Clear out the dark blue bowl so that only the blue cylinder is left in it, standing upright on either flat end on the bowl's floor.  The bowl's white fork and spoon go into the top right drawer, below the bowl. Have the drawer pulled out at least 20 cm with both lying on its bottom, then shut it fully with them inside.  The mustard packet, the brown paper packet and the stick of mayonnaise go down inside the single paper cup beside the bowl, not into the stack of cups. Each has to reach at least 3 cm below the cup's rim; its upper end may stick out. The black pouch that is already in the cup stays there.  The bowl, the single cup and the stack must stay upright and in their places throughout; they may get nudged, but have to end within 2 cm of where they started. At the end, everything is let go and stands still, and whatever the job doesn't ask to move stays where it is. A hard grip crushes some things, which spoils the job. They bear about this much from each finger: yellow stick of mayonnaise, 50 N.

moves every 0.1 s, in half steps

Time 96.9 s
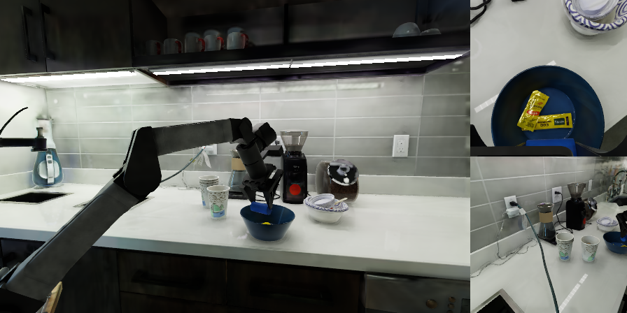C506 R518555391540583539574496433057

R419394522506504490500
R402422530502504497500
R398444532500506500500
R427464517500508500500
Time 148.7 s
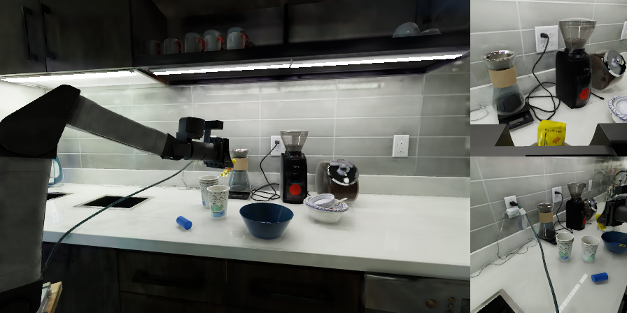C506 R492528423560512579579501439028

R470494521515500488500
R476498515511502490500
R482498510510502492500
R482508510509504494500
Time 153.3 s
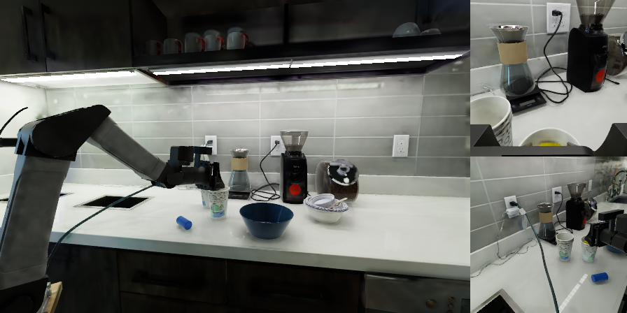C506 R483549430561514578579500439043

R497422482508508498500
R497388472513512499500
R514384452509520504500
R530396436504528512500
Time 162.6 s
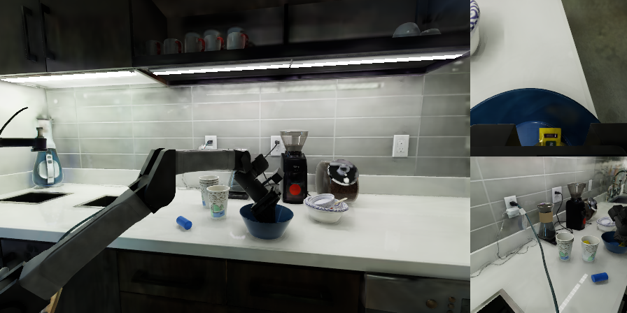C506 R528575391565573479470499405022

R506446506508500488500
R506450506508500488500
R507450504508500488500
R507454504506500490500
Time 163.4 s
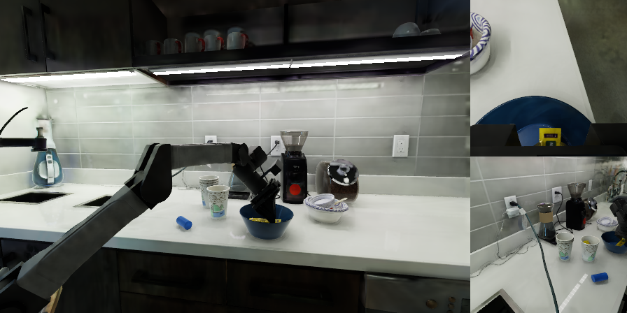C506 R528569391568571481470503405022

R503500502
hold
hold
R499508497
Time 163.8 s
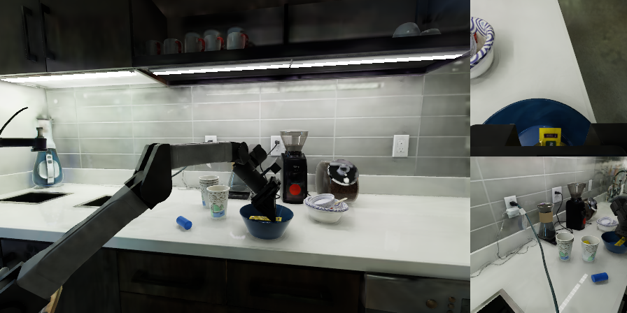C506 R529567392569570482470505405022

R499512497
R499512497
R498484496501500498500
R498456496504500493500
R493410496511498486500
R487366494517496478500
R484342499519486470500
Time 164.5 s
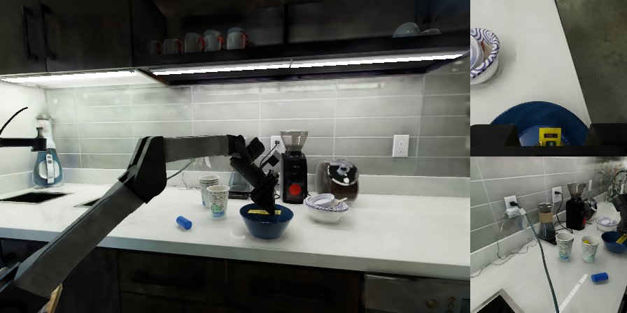C506 R528558391572567485471509405022

R484340511518476464500
R486368522514468464500
R486398536511460464500
R482420546507456467500
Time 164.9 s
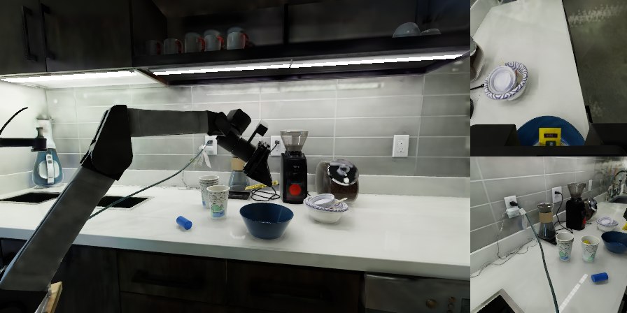C506 R525537390584554498486519403022

R483422549504452467500
R482414550507452464500
R479406548508452462500
R471412548507452459500
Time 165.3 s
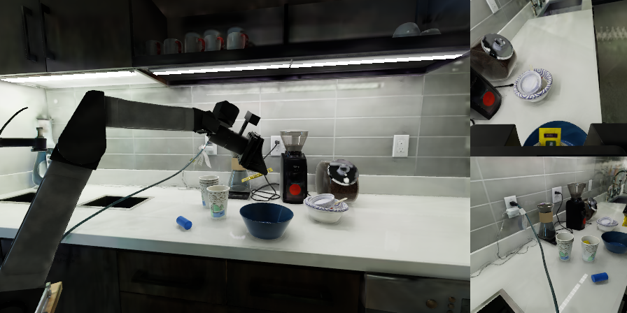C506 R522528395589541517509521403022

R466422552507450459500
R459440557506450461500
R454452561506450461500
R450462563506450461500
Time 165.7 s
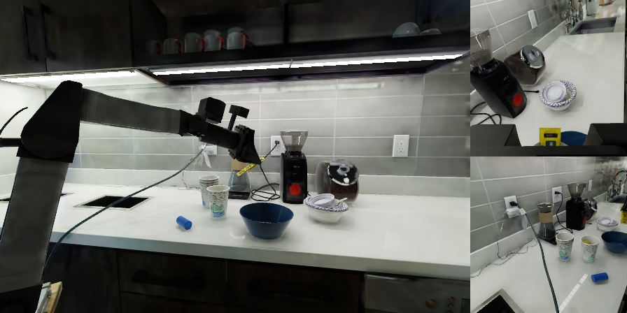C506 R516522402589526537533519408022

R444466564506450461500
R442464565507450459500
R440464564508452458500
R438462563508452458500
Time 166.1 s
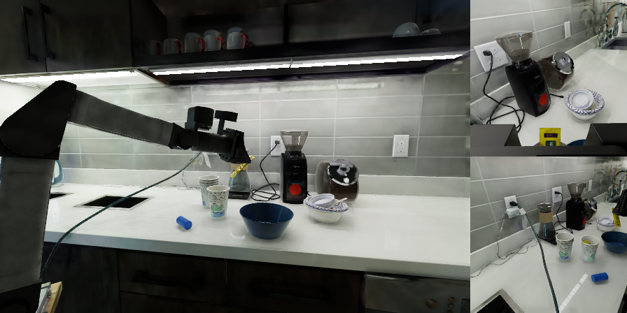C506 R509522409583514554553515416022

R437464561510452459500
R429472562509454460500
R423484564509458463500
R422498562508466469500
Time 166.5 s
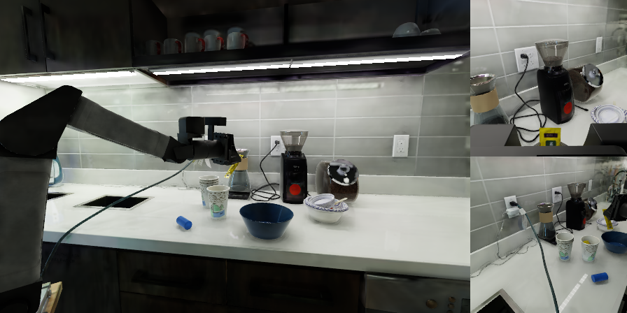C506 R499522420569500572572506431022

R428508556508476477500
R453504536505484484500
R465512528505492489500
R473520523503494492500
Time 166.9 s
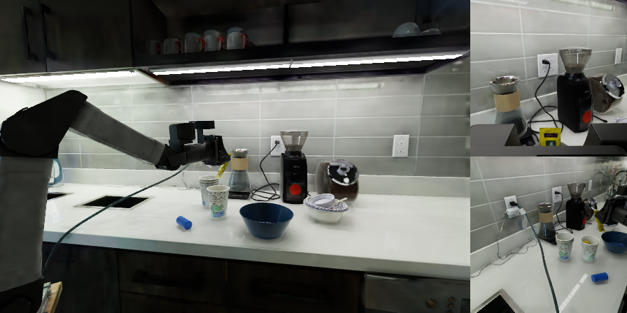C506 R491521426563491577578503437022

R473536523499496494500
R476542523
R481544521
R486542517
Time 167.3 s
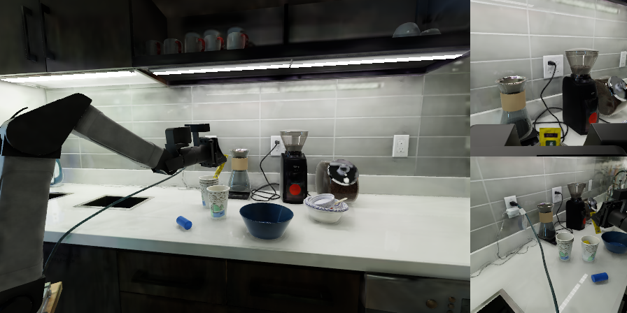C506 R487523429561489578579501439022

R489540514
R489542514
R487542513496498500500
R487544513
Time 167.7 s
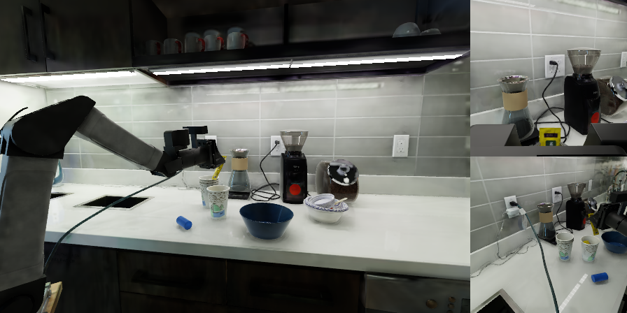C506 R485524430561489578579501439022

R491542511
R495536508
R496532507
R497530505
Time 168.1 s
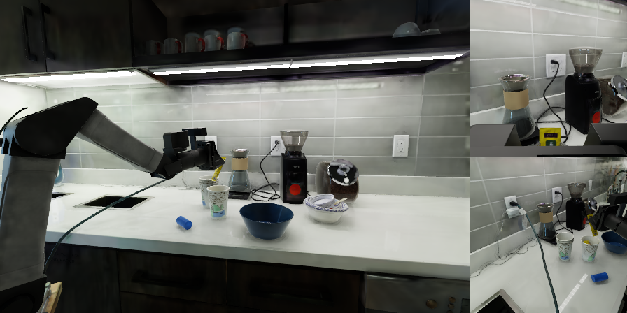C506 R485525431561488578579501439022

R497532505494498501500
R497532505493498503500
R497530505493498503500
R495520504
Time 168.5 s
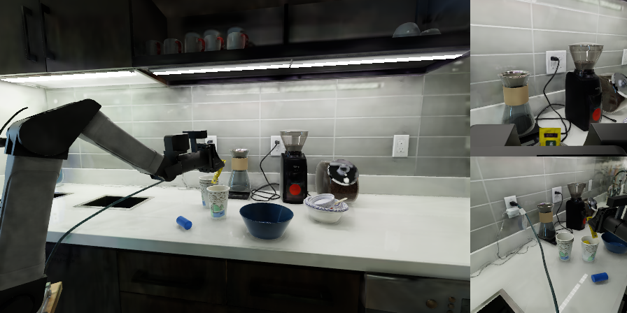C506 R485528431561490579579500439022

R496510502
R497504501
hold
hold
R502520501498500503505
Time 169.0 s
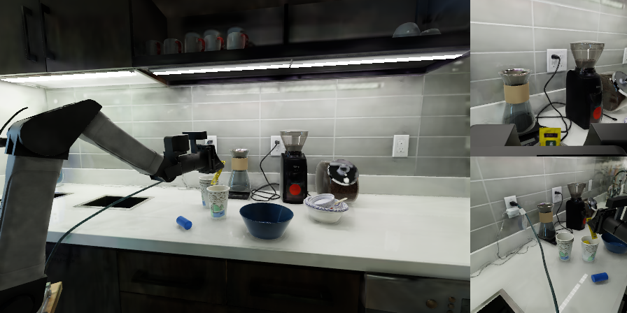C506 R484529431561491579579500439022

R504540505494500506500
R506556506491500506500
R506564509490500508500
R505558508491500506500
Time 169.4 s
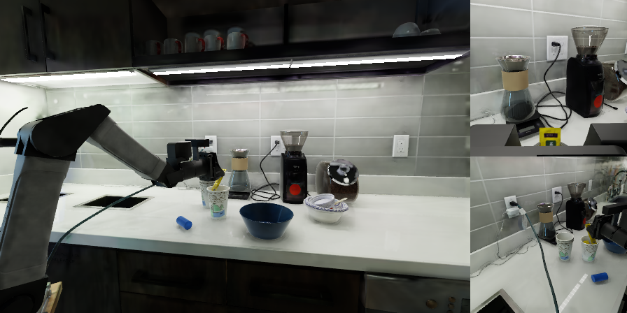C506 R485538432561498579579499439022

R505550508491500506500
R504538505495500504500
R504528505496500502500
R502524504498500503500
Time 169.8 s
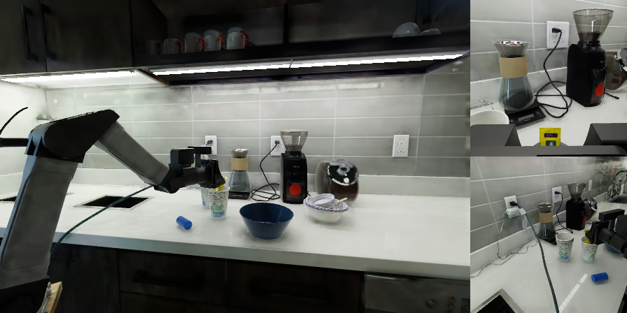C506 R486545433561503579579499439022

R504520505498500503500
R502510504
R502504501
R502498501503500499515
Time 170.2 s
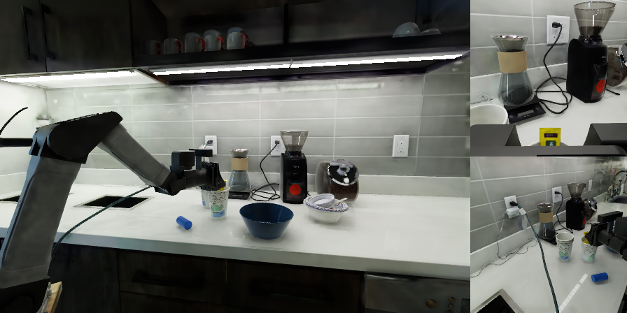C506 R486548433561504579579499439024

R502496501503500499515
R502496501503500499510
hold
hold
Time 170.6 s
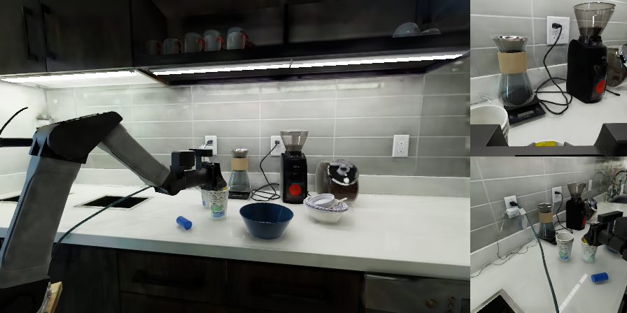C506 R486547433561504579579499439035

hold
hold
hold
hold
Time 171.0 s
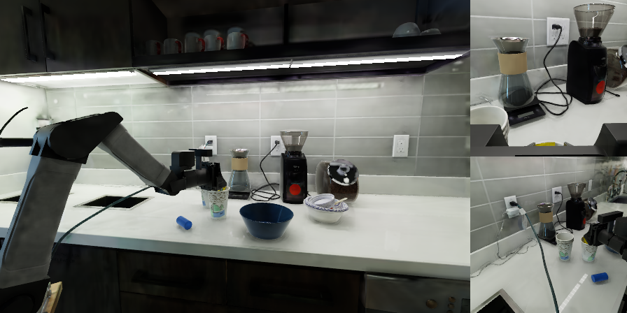C506 R486547434561503579579499439035

hold
R498476496503502502500
R494450491508504505500
R489422484514508511500
R484394478518510516500
R476392470518516524500
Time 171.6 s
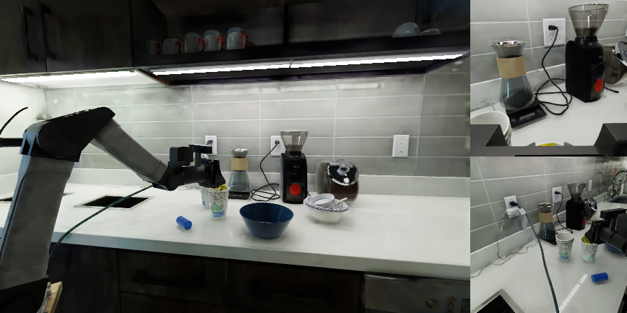C506 R484542432563505578577506437035

R472408470516518534500
R468446468510520544500
R468480465504520550500
R468500461499522554500
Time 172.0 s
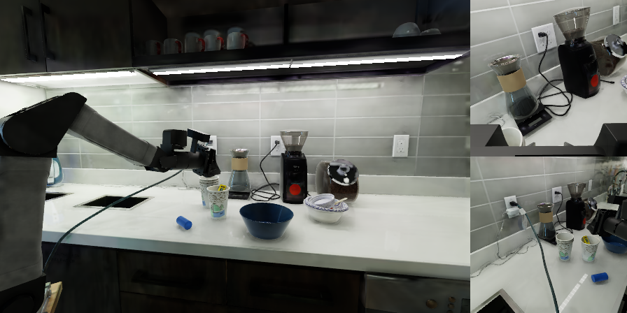C506 R480535428567512573570523432035

R467504459498522556500
R465496458499522554500
R463488457500522552500
R462486456502522552500
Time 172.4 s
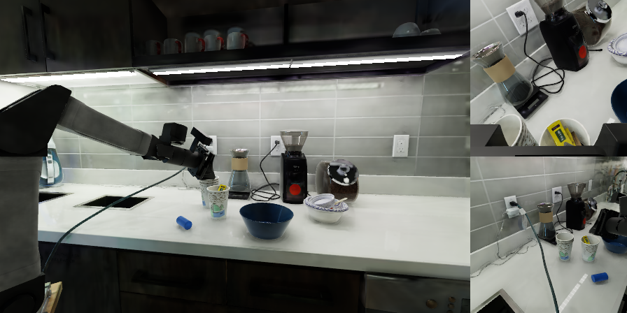C506 R476538424568531566555538426035

R459488457502522552500
R459490457501522550500
R458492458500522552500
R459492460500522552500
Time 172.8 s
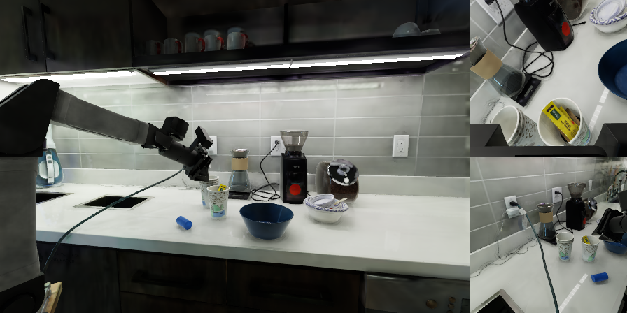C506 R472539421565546560538548421035

R461492461501522553500
R463498462501520553500
R462504463501520553500
R466510464499520554500
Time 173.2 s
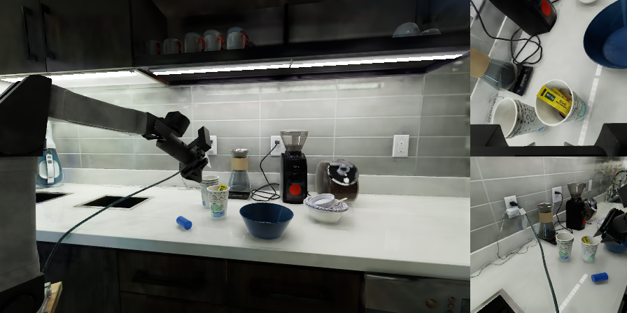C506 R466539417557562555516557419035

R470514466498520556500
R472516470498520556500
R469520471498520556500
R467520469498520556500
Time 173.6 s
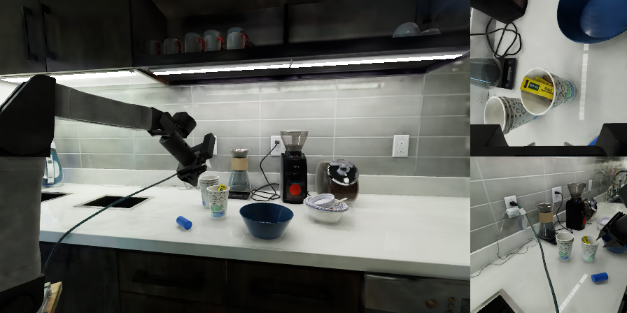C506 R463543413545575549493557418035

R466516471498520556500
R468512472500520555500
R469508475500518555500
R470512476500518555500
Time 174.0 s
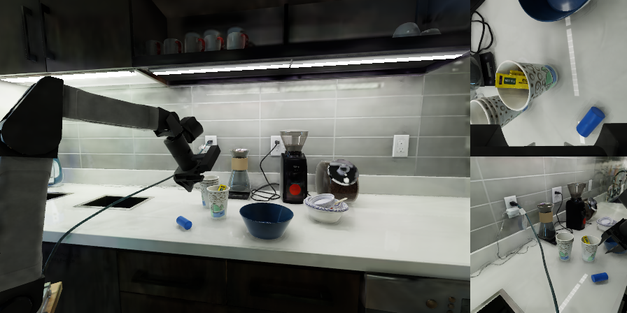C506 R460546410531584545474553419035

R471512482500518555500
R473516483500518555507
R474516485501518553507
R479518489501518553509
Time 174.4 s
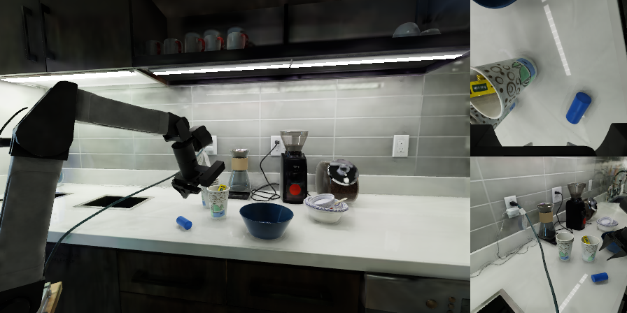C506 R457552408510590542452542423042

R479520491501520553500
R483524494502518549509
R484520495501516543506
R484518495502512537500
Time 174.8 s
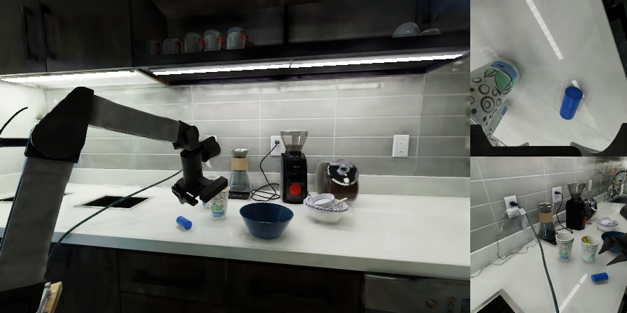C506 R456557408494590543438530428051

R487512494500510529500
R487512494500508526505
R490510494499508523505
R492514495498508525500
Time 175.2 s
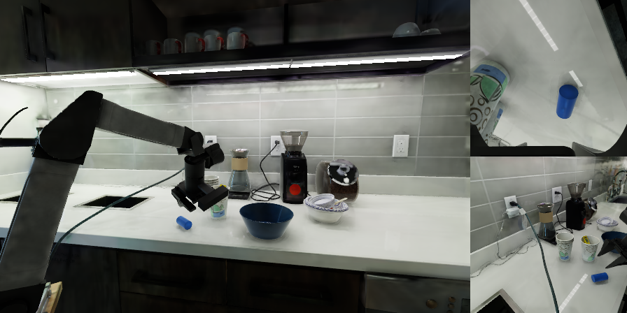C506 R455559408486589544432524430055

R493516493498508525500
R494510491499506521500
R492504490499506513500
R493496493499504509500
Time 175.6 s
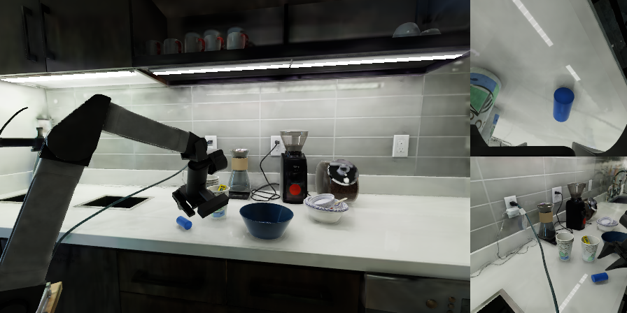C506 R454562408480588544429518432055

R494494494498502506500
R496492495
R497492493
R499492494
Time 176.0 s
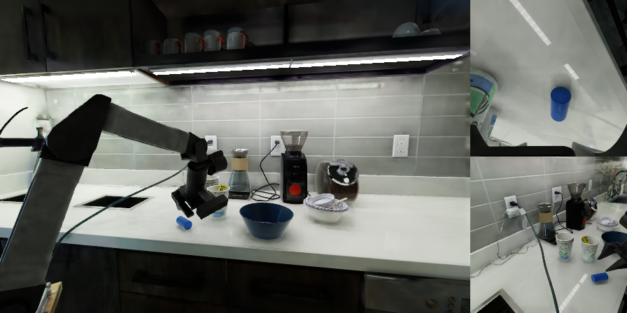C506 R454562407479588544428516432055

R500492496
R501492498
R502492501
R502492504
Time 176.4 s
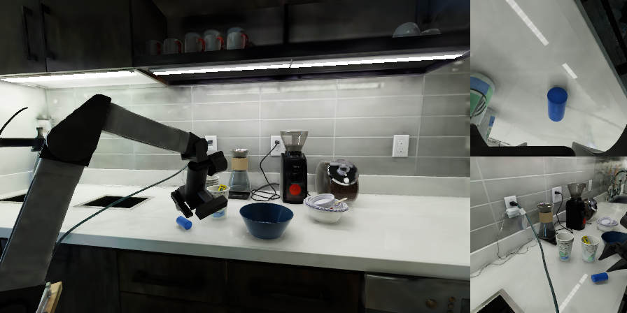C506 R453562407478588543428515432055

R502492504
R503494502
R502496501
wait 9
R501520498495498504495
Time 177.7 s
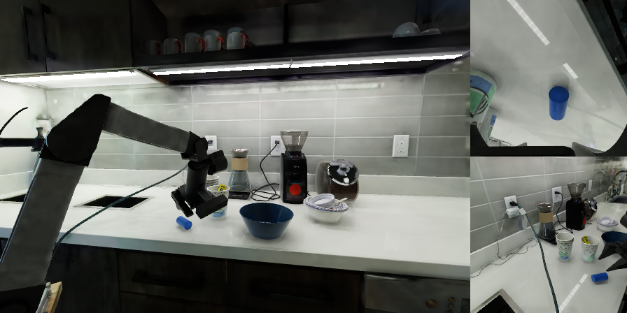C506 R454561407478588543428515433055

R500542496490498508495
R500562496486498515490
R497582493481496519500
R495586492481496519500
